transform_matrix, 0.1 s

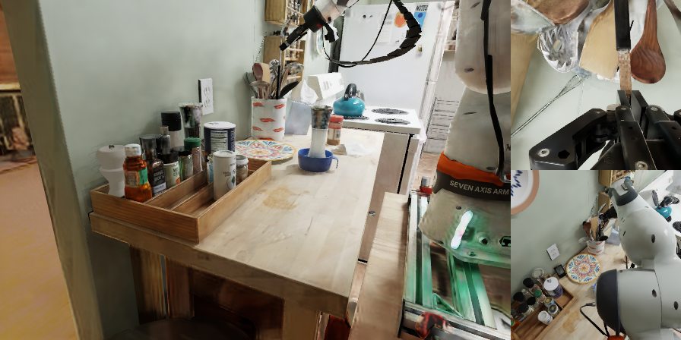R 584 -462 367, 78 5 -63, -16 98 -12, 10. Camera 122 643 310, 43 -83 -35, -88 -47 3
matrix: -0.610 -0.158 0.777 0.584 -0.196 0.980 0.045 -0.462 -0.768 -0.125 -0.628 0.367; gripper: 0.010

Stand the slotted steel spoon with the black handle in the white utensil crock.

matrix: -0.611 -0.151 0.777 0.590 -0.204 0.979 0.030 -0.477 -0.765 -0.140 -0.629 0.315; gripper: 0.000
